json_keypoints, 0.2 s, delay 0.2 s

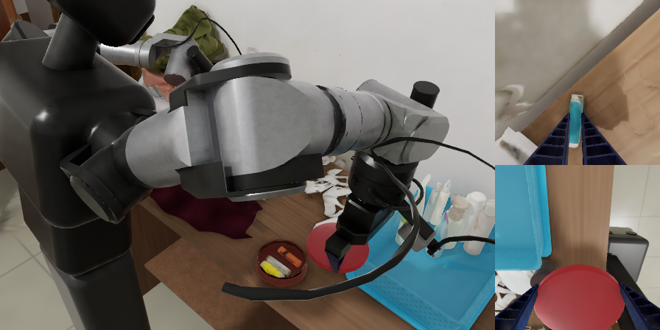R 254 -445 166, -1 0 -100, -100 -9 1, 95. L 527 211 16, 59 -3 -81, -51 -79 -34, 15. Camera -229 -708 790, 52 57 -64, 74 -67 0
{"right": {"points": [255.1, -445.3, 285.7, 311.5, -439.9, 165.3, 197.0, -450.4, 166.0]}, "left": {"points": [457.0, 214.4, 113.6, 518.3, 197.4, 10.3, 536.2, 225.0, 22.3]}}

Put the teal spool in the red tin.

{"right": {"points": [255.3, -445.4, 285.8, 304.1, -440.7, 165.4, 204.7, -449.7, 166.1]}, "left": {"points": [453.6, 217.0, 149.7, 518.5, 206.1, 48.9, 528.7, 221.9, 55.7]}}
